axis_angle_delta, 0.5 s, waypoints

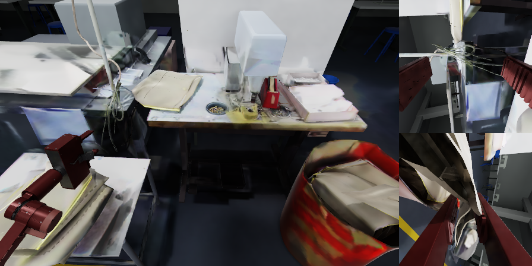R 504 -757 52, 88 -21 -42, 41 -10 91, 18. L 821 410 65, 97 -11 -21, -21 3 -98, 77. Base. Head 0 42. Camera 325 -1 580, 73 1 -68, 2 -100 1

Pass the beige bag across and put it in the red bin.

right position: 0.0 0.0 0.0; gripper: 0.0
left position: 0.0 0.0 0.0; rotation: 0.36 -0.16 -0.92 0.3; gripper: 7.8
base: 2.5 -0.5 -0.2
